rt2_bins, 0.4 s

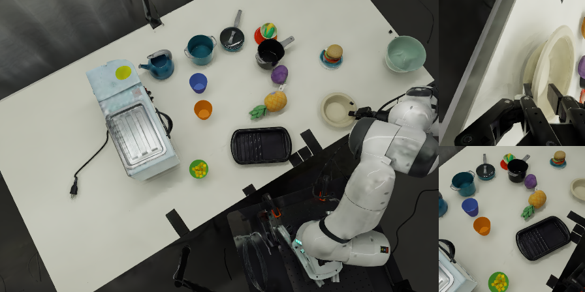R 429 -338 38, 51 57 -64, 44 47 76, 26. Camera 182 340 1389, 21 -7 -98, -30 -96 0

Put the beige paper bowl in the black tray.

0 128 128 128 127 128 128 218
